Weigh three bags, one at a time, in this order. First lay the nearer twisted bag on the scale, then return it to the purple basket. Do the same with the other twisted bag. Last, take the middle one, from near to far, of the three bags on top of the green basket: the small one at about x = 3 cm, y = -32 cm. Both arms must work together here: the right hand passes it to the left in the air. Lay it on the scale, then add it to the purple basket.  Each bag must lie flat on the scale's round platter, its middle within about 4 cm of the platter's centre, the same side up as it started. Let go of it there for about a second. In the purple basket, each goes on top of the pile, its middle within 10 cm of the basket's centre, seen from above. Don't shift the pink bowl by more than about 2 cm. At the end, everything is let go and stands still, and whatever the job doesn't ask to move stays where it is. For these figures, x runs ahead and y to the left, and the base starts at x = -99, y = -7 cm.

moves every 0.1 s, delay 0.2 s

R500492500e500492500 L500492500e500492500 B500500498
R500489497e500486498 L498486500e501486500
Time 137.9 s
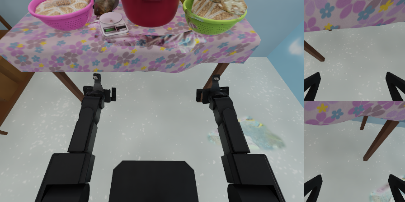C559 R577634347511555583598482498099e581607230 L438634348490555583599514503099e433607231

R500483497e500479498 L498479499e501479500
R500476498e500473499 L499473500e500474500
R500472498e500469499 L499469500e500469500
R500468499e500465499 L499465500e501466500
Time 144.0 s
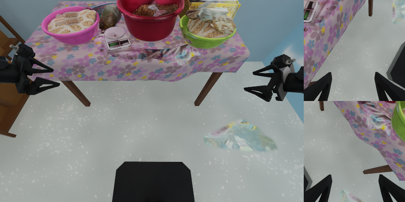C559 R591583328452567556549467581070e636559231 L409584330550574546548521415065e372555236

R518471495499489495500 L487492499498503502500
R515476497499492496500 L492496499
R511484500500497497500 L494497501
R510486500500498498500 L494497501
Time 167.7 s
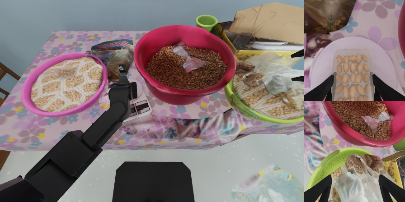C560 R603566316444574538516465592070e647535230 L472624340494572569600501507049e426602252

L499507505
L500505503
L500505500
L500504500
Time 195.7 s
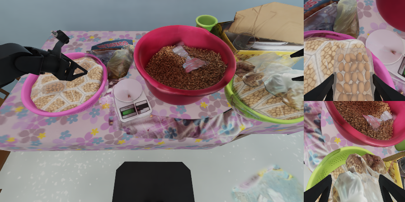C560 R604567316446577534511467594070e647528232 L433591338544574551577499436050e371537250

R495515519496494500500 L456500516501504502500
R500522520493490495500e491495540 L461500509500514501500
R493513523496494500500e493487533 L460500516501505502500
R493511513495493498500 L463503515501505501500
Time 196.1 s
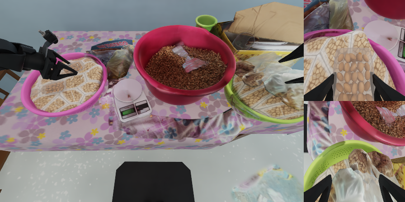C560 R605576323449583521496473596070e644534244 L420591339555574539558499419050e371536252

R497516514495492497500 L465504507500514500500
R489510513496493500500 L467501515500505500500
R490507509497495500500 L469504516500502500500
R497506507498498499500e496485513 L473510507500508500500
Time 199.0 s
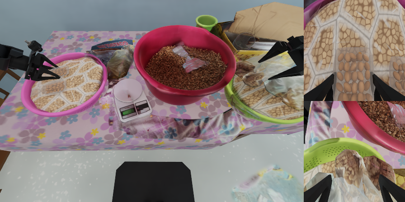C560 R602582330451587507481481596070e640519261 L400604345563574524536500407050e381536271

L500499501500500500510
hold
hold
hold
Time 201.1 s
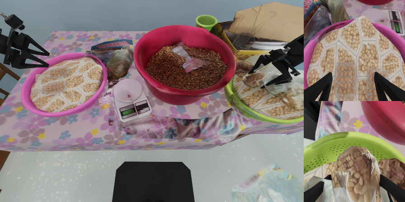C560 R602595328455589490474498597070e633515272 L404583341563574524537499407063e375524263

R495510500e493497510 L509491495
R495509500e493496510 L507494495
R497507499498498497500 L505495497
R497506500 L504496498
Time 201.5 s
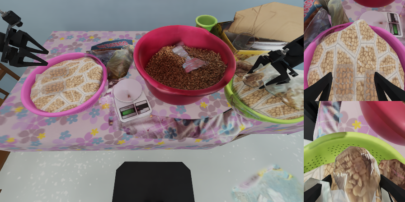C560 R602596328454588490475497597070e633515273 L406580340563574524537499407063e374521262

R497505500 L504496498
R497505500 L504496498
R497505500 L503497499
R497504500 L502498499
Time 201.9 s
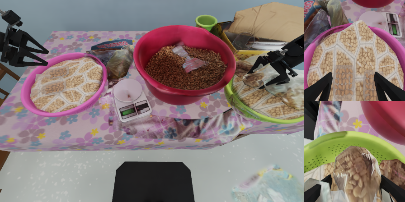C560 R602596328455589490474498597070e632514274 L406580340563574524536500407063e374521262

R497504499 L501498500
R497504499 L501498500
R497504499
R497504499
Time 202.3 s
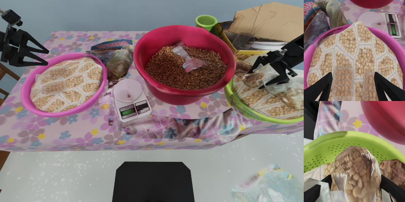C560 R602596329455589490474498597070e632514274 L407579340563574524535500406063e374521262

R497504499
R497504499499499499495
R497504499499499499495
R497504499499499500492
R497504499499499500492
R498502499499499500492
R498500500499499500492
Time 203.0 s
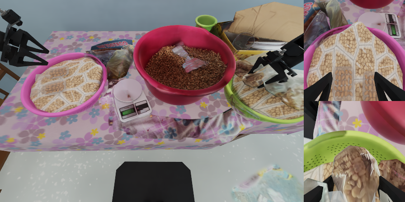C560 R602597329456589490474498597058e632514274 L407579340563574524535500406063e374521262

R498500500500499500492
R498501500500499500492
R498499500500499500495
R499499500500499500495
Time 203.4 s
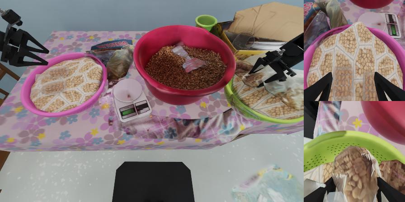C560 R602597329456589489474499596055e631514275 L407579340563574524535500406063e374521262

R497493499500500500506
R497487499
R494475498501500502500
R489462498502501504500
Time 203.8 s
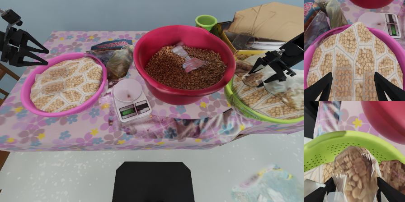C560 R602597329457589488474500597055e631514274 L407579340563574524535500406063e374521262

R491466502504501504500
R493466502506504506500e509483483 L504498498500500500515
R489465495505506508500e512483478 L509496496500501500515
R496469496506504505500 L509496495500502500509
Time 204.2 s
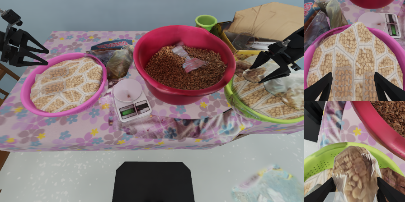C560 R594587328450586490476498597055e633511272 L407579340563573524536500407070e374521261

R487474494506505508500 L518492493501503500500
R476474493506506510500 L527488489501503500500
R483477494505503507500 L525490488500505500500
R482482494504502505500 L527491488500506500500
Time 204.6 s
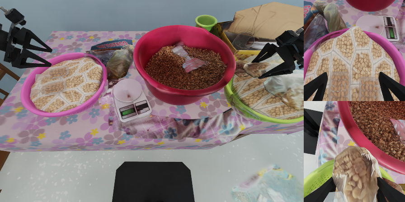C560 R589580326443582498483492598055e635508267 L412577338564573524535500406078e373520260

R474484495504503505500 L530489489500504500500
R470485490504501505500 L535486484501506500500
R483489491503500504500 L523490488501504500500
R482490491502500503500 L523491489501504500500
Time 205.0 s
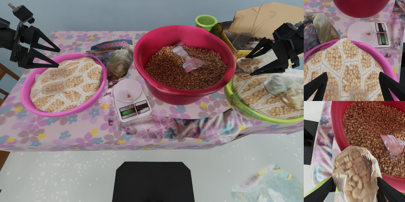C560 R578575326437578504489486598055e637508264 L423574334565574520530499405078e372518258

R474490494502502503500 L526490489500504501500
R465490490502499503500 L534487485500506500500
R475490492502499503500 L525490490501504500500
R472489492502498503500 L526492489501505500500
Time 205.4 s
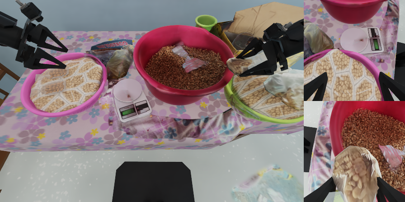C560 R568574323435575508493483598055e637508264 L435570329565574517526499403078e372517257

R466489494503500503500 L530490489502504500500
R459490490503498503500 L536488487502506499500
R470492489501497503500 L527490489501506499500
R472494488500497503500 L528492491503505499500
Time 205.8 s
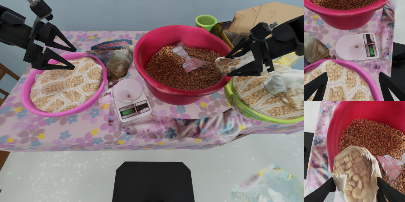C560 R558573323433573512496480598055e636508266 L443568325566574516523500403078e372516257

R468494492501500503500 L532491491504504498500
R460494487501498504500 L539490486505508498500
R470495487500497503500e495507510 L529493491504506499500
R472498486499498503500e495510510 L528493492505506499500
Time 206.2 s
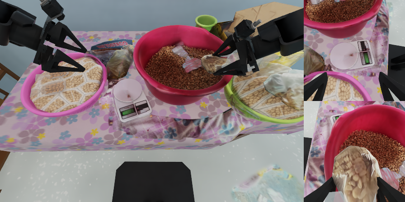C560 R546570322431571515497477597055e633508270 L453566321567572515519502402078e373516259

R467497489500500505500 L531493493506505498500
R459496485500497504500 L540491488507507497500
R469497486499497503500 L529494490505506499500
R471497487500498503500 L528495489504506498500e506510512
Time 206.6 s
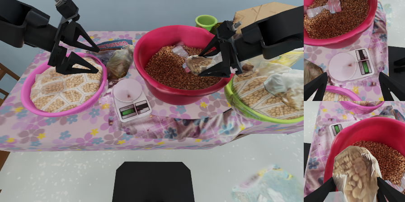C560 R535570320429569516499475597055e630510275 L464563319570570516514509401078e374517262

R469496490500500504500 L532495491506505497500e508513515
R461496484499498504500 L538495487506507497500
R470497485499498503500e489513514 L529495488504506498500
R476497487499497503500e492513510 L523495492504504498500
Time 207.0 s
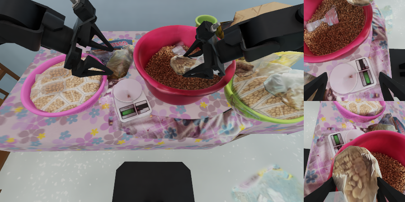C560 R522569319427566518500474596055e625511282 L476562316572567517509516402078e377520267

R480497492500499504500 L520496495504503499500
R479497491500499503500 L522496492503505498500
R482497490 L519496494503504498500
R486498491499499502500 L514498496503502499500
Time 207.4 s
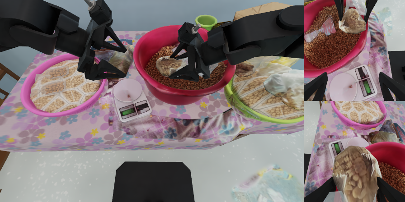C560 R513568317425564518501473596055e620515288 L484560313574565517504520402078e379522272

R489497493 L512498496502502499500
R494499492 L508498497
R494498493500499502500 L508498498501502499500
R492498494 L508497499502502499500
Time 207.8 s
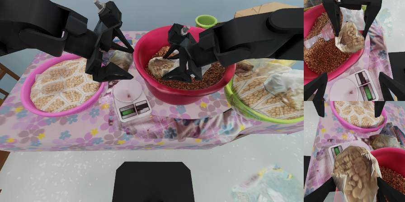C560 R508568315425564518501473596055e617516291 L489560311575564516502523403078e381523275

R490498493 L510497497502502499500
R490497493 L510498497
R493497494 L509498498502502499500
R496498494 L506498499
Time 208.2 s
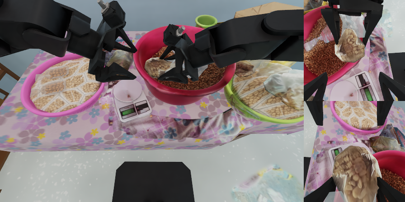C560 R506568315425563519501472596055e616517292 L491559311576563517502524403078e382523276

R498498494 L504499500
R499498494 L503499500
R499498495 L503499500
R500499497 L503499500
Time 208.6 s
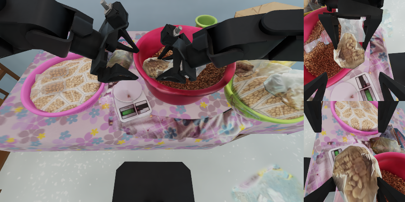C560 R505568315425563519501472596055e615517293 L492559311576563517501525403078e383523277

L503499500
L502499500
hold
hold
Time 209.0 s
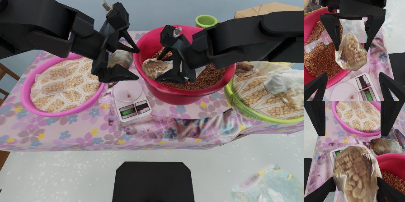C560 R504568314424562518500473596055e615517293 L492559311576562517501525403078e383524277

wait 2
L503501501
L506503502
L511507502
L513510504
L510508503
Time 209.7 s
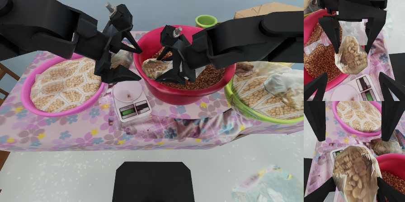C560 R504568314424562518500473596055e615518293 L494560311577562517500526403078e384525279

L508507504
L505507507
L505509506
L504508507
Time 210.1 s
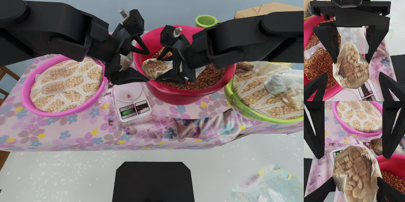C560 R504568314424562518500473596055e615518293 L499561311578561516499527404078e387527282

L503508507
L501506507
L501507507
L501507508
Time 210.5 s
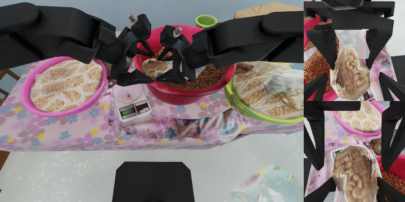C560 R504568314424562518500473596055e615518293 L502563311578561516499527404078e390528285

L501507506
L499505506
L498504506
L498504506
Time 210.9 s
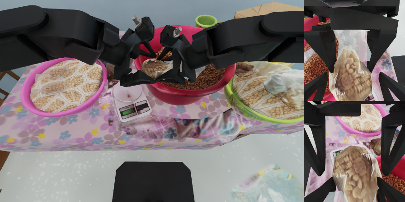C560 R504568314424562518500473596055e615518293 L503564312578561516499527404078e391529286

L497504506
L497504506
L498502504
L499501502
hold
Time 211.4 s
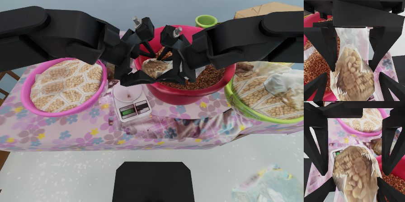C560 R504568314424562518500473596055e615518293 L503565313577561516500526403078e391529286

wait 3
L499499500501500500495
L499499500501500500495
L500499499500500500492
L500499499500500500492
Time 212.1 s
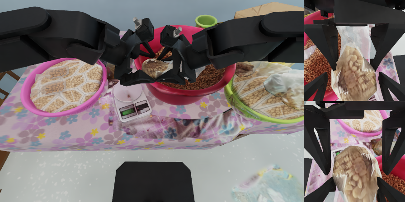C560 R504568314424562518500473596055e615518293 L503565313577562517500527404073e391529286

L500498499500500500492
L500498499500500500492
L500498499500501499492
L500498499500500499492
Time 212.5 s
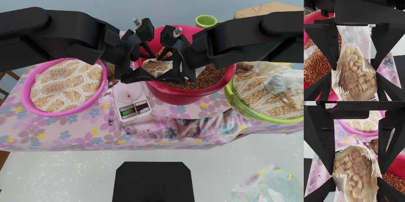C560 R504568314424562518500473596055e615518293 L503565313577562517500527404063e391529286

L500498500500500500492
L501498499500500500492
L500498500500500500495
L500498500500500500506
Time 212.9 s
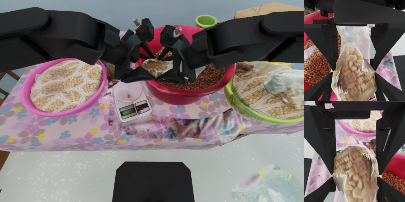C560 R504568314424562518500473596055e615518293 L503565313577561517500527404059e391529286

hold
hold
hold
hold
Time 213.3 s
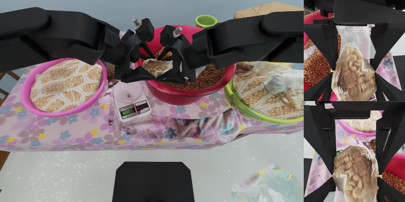C560 R504568314424562518500473596055e615518293 L503565313577561517500527404059e391529286

hold
R500499500500500501531
R500499500500500501531
R500500500500500500519
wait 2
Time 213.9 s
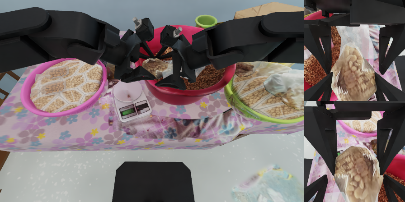C560 R504568313424562518500473596084e615518293 L503565313577561517501527404059e391529286

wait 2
R504496499
R508492498
R521486498500502501500 L497499500500498499500
R531479499500505501500 L494499500499497499500
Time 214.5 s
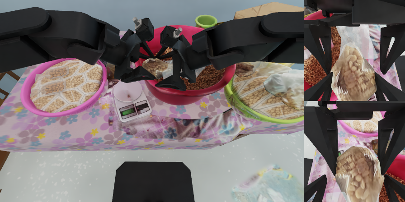C560 R504568313424562517499473596085e616518292 L503565313577561517500527404059e391529286

R537480499500508501500 L488500497498494499500
R536479499501508502500 L485501495496492498500
R532481499501508502500 L486502492496494498500
R534484500501510501500 L485499494497492498500
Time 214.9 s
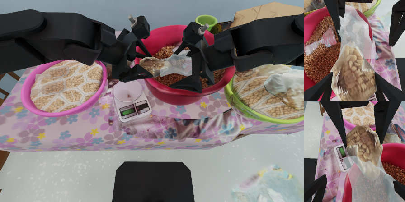C560 R516565310424562519506477597085e625516282 L500566315576561522508524403059e389530283

R535486498501512502500e526498459 L483497494497490498500
R536487499501512502500e525499457 L481498493497490498500
R536492496499512503500 L482499493496490497500
R536499494497512502500 L483500493496490497500
